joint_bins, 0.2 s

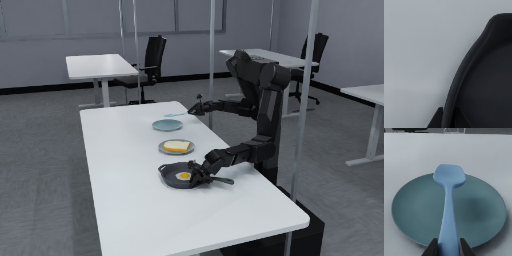R joints 28 4 -49 -110 -23 38 14, 243 -419 92, 97 -8 -21, -8 -100 4, 16. L joints 19 -15 21 73 24 -15 -61, 516 394 19, 66 -11 -74, 12 -96 25, 9. Camera 971 1696 796, -31 -89 -34, -94 33 0

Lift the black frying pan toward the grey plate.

127 130 129 127 126 129 132 0 130 128 130 128 133 128 122 0
